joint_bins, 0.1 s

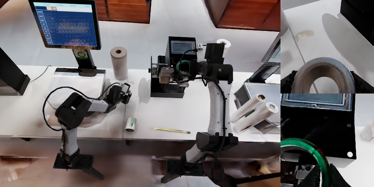R joints 0 93 120 -68 -3 -4, 408 -300 431, 75 6 -66, 9 -100 1, 14. L joints -31 115 56 27 -3 -1, 445 52 98, 75 -40 -53, -47 -88 0, 60. Camera -153 -41 1000, 55 0 -83, 5 -100 3

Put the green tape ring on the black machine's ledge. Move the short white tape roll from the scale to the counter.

128 130 129 129 130 130 1 128 130 129 129 129 129 109
